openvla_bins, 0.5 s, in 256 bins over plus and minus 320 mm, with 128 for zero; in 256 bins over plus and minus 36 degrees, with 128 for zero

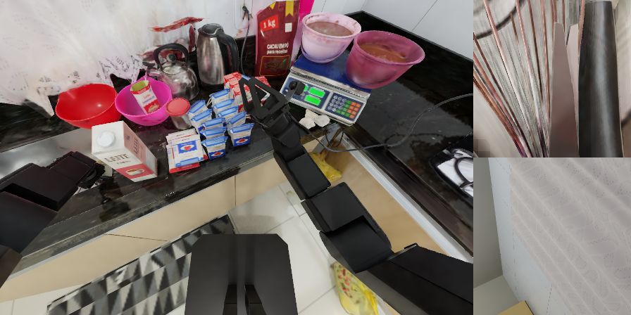R 25 -162 347, -62 -61 -50, -29 -41 86, 60. L -615 96 681, -44 39 81, 29 -79 54, 39. Base. Camera 503, 0 -50 -87

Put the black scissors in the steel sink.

128 128 128 128 128 128 154 128 127 128 129 127 129 119 128 128 128
